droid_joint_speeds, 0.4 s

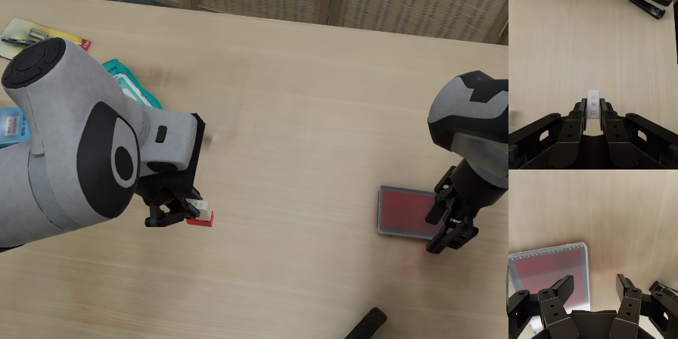R joints -6 27 -2 -122 16 125 28, 467 -272 38, -35 26 -90, -93 0 36, 50. L joints -9 -9 -5 -153 -36 144 60, 403 105 164, 2 -35 -94, -100 -2 -1, 13. Camera 115 -35 893, 44 7 -90, 16 -99 0

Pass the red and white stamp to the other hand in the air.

[-0.15, -0.32, 0.03, -0.15, 0.29, -0.10, -0.32, 0.36, -0.10, 0.15, -0.11, 0.17, 0.02, 0.06, -0.20, 1.00]
